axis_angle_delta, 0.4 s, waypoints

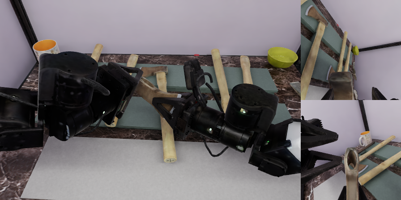R 230 29 215, 51 86 -3, 81 -50 -31, 14. L 241 87 258, 84 -48 -28, 8 -39 92, 50. Camera -120 30 562, 71 4 -70, 5 -100 -1

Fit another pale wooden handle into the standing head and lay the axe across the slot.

right position: -1.7 -1.2 1.0; rotation: -0.25 -0.53 0.81 16.8; gripper: 0.0
left position: 7.8 6.1 -2.9; rotation: 0.99 -0.12 -0.05 25.6; gripper: 4.9
